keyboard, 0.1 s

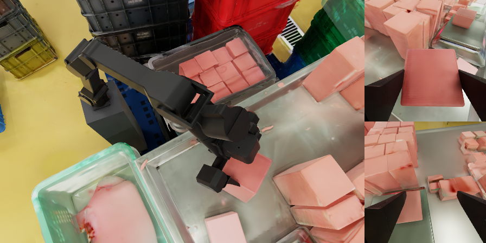R 337 489 -329, 71 64 28, 35 2 -94, 86. L 139 538 84, 64 65 -40, -52 -1 -85, 81. Camera 759, -1 94 33, 100 1 0

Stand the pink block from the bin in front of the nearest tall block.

L> d4 f1 s3 x40
